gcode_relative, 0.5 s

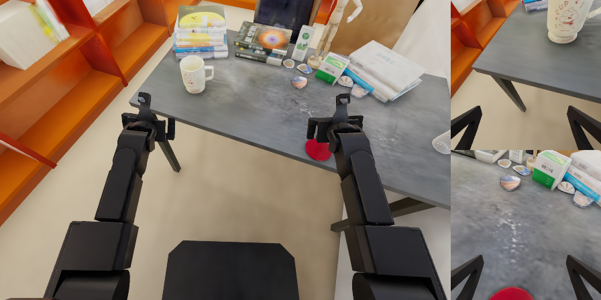R 614 -284 77, 84 -11 -53, -3 -99 15, 97. L 606 264 73, 84 6 -54, -1 -99 -13, 99. Base. Camera 215 27 584, 49 1 -87, 3 -100 0

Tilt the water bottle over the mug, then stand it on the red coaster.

M100 (base) 24.2 1.2 1.0
